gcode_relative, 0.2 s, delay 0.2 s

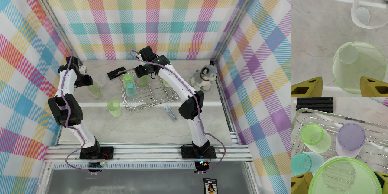R 450 21 245, 54 31 -79, 51 -86 1, 63. L 412 397 158, 32 1 -95, 14 -99 4, 39. Camera -161 -1 960, 50 1 -86, 0 -100 -1

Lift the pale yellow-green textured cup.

T1 G91 G1 X4.2 Y3.9 Z-10.3 A0.6 B-1.3 C0.3 S23.0
T2 G91 G1 X6.5 Y2.0 Z-12.4 A0.4 B-0.8 C0.0 S40.1
